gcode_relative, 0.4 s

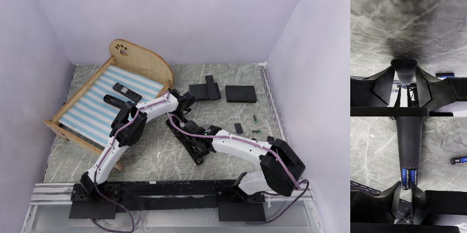R 157 -123 50, 24 14 -96, 50 -87 0, 20. L 260 -69 16, -21 -13 -97, 52 -85 0, 41. Camera -168 -15 958, 50 -1 -86, 1 -100 2

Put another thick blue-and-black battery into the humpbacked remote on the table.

T1 G91 G1 X0.1 Y-0.3 Z-0.4 A-0.2 B-0.1 C-0.1 S18.7
T2 G91 G1 X0.0 Y0.0 Z0.0 A0.0 B0.0 C0.0 S0.0
